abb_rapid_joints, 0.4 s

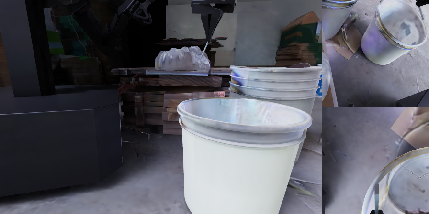R joints -66 60 70 -91 -86 23 74, 443 -285 428, 9 33 -94, 78 -61 -13, 0. L joints 36 -50 -19 134 94 26 -66, 351 143 572, 39 -76 -51, -64 -63 45, 28. Camera 191 -735 352, 24 94 -24, 97 -25 0
T_ROB_R: MoveAbsJ [-65.7,59.8,69.8,-91.0,-85.9,23.0,73.8], vmax, fine, tool0;
T_ROB_R: g_MoveTo 0.3;
T_ROB_L: MoveAbsJ [36.0,-50.1,-19.4,133.6,94.3,26.3,-65.9], vmax, fine, tool0;
T_ROB_L: g_MoveTo 28.1;

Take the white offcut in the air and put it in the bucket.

T_ROB_R: MoveAbsJ [-65.5,60.0,72.5,-83.1,-76.3,36.9,73.0], vmax, fine, tool0;
T_ROB_R: g_MoveTo 0.0;
T_ROB_L: MoveAbsJ [35.6,-50.4,-18.8,133.7,94.7,26.1,-66.0], vmax, fine, tool0;
T_ROB_L: g_MoveTo 29.9;
